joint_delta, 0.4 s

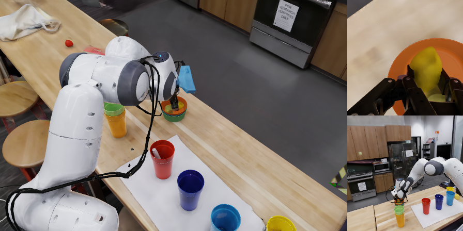R joints 21 39 -5 -105 -8 160 -112, 686 201 46, 29 0 -96, -66 -72 -21, 37. Camera -75 -370 972, 55 42 -72, 61 -79 0

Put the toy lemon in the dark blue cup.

R508398495436500454505463
